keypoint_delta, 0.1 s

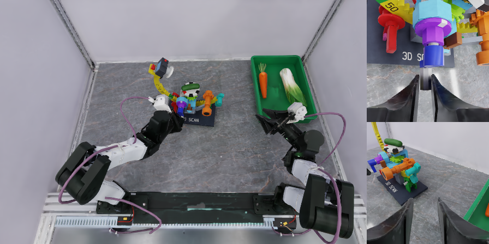R 262 746 441, -63 -15 76, 77 0 64, 33. L -49 846 476, 37 42 83, 86 -50 -13, 15. Camera 948, -4 88 48, 100 4 0

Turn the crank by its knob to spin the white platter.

R500500500503500503496500497 L488501503476511505502495499
